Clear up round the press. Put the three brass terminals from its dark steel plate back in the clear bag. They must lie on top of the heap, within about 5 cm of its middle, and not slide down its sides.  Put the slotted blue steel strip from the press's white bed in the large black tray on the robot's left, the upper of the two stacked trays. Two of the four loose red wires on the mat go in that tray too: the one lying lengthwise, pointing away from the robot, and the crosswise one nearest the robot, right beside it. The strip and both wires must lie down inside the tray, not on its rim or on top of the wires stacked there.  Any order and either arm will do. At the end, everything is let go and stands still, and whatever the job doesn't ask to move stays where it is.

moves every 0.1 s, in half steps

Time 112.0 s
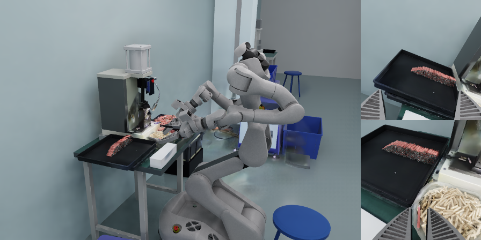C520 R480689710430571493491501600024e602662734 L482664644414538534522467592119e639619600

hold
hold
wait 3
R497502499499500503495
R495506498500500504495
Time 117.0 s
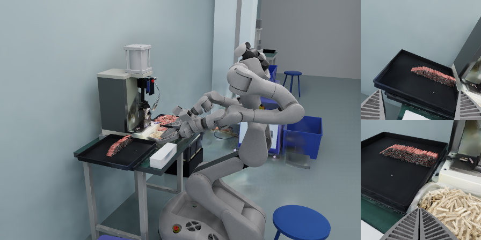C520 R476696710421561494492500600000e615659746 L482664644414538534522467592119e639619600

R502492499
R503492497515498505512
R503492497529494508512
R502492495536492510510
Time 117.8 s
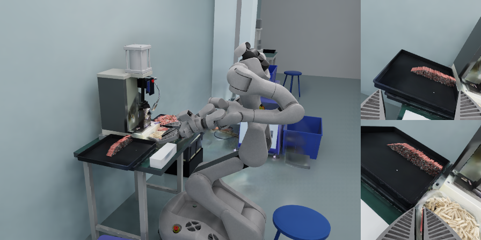C520 R477696707415552508485462591011e615660745 L482664644414538534522467592119e639619600

R492496507508500503500
R497496508
R498498505
R498498505
R497498503
R497498503
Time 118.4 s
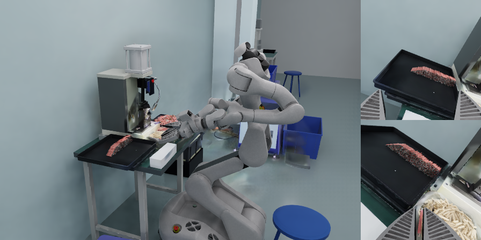C520 R477695707414551509486460590011e614660746 L482664644414538534522467592119e639619600

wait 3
R501502502
R500506504
R500508504
R501510504e511502489
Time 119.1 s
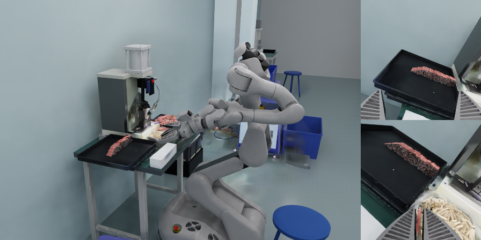C520 R476696709414550510487459590011e614659746 L482664644414538534522467592119e639619600

R500508500e514504486
R504510499
R503508501
R501504502
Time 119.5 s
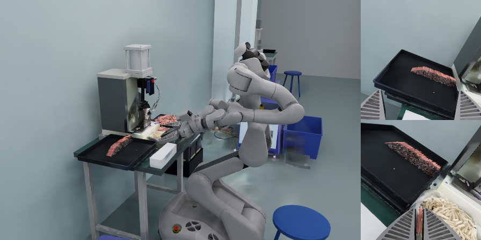C520 R477697708414551510486459590011e616660745 L482664644414538534522467592119e639619600

R501504502
R501506502
R500500500
hold
hold
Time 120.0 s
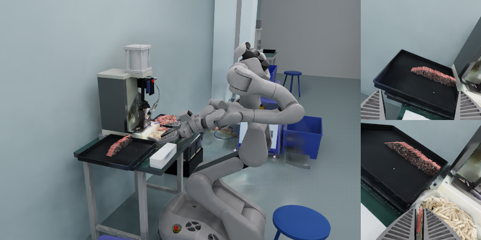C520 R476697708414551510486459590011e616660745 L482664644414538534522467592119e639619600

hold
R500502500
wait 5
R501500502489500504500
R501496502478502511500
R503500503475502512500
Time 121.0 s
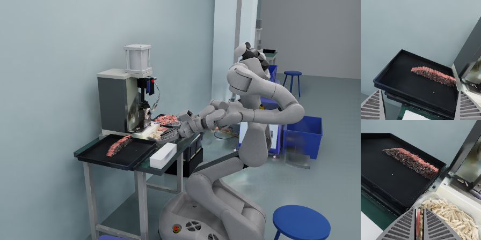C520 R476695709412547506489468594011e620659747 L482664644414538534522467592119e639619600

R507508502474502510500
R507510502486502503500
R506512500
R502506499
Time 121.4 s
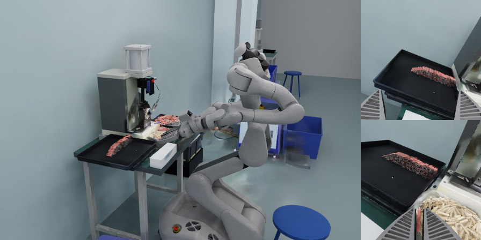C520 R476697709411545503491475596011e625657749 L482664644414538534522467592119e639619600

R502504499
R502506499
R502506499
R502506499
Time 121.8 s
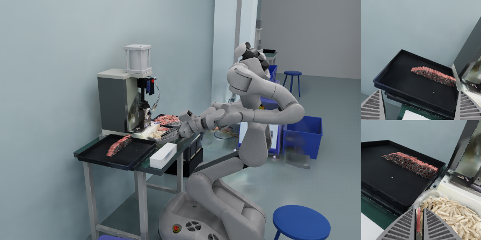C520 R476697709410544503491476597011e625657749 L482664644414538534522467592119e639619600

R503508501
R503508501
R500500500
hold
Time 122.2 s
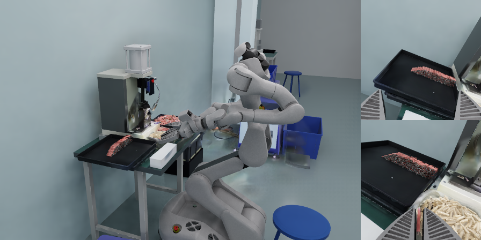C520 R476697709410544503491476597011e625657749 L482664644414538534522467592119e639619600

hold
hold
hold
R500502500
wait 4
R500504500500500500495
R501504502500500500495
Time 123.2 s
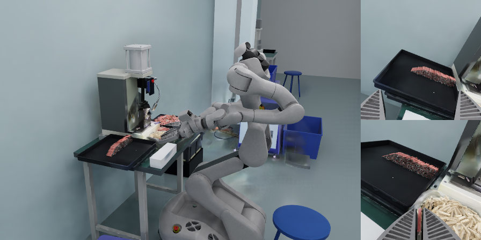C520 R476697709411545502490476597006e625657749 L482664644414538534522467592119e639619600

R501504504500500500495
R500504504
hold
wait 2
R500496500500502500537
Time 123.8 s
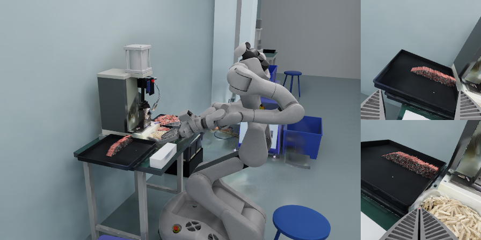C520 R476697709411545503491476597006e625657749 L482664644414538534522467592119e639619600

R500492500500502500537
R503490501500502500524
R500484506497506499505
R501488514497506499500
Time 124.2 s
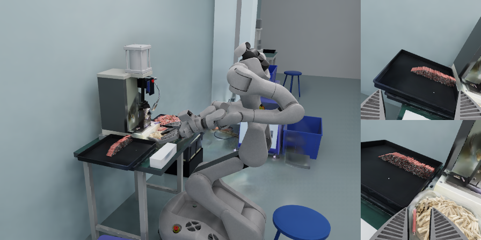C520 R476695711411545505493476597036e624657748 L482664644414538534522467592119e639619600

R501496513
R501502508
hold
hold
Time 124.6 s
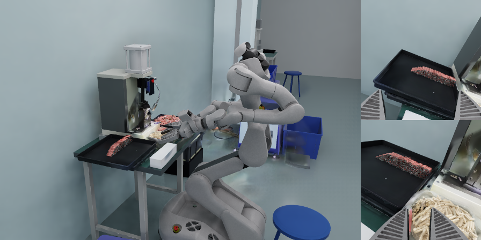C520 R476695713411545506494476597036e625657748 L482664644414538534522467592119e639619600

hold
hold
hold
hold
R500504500
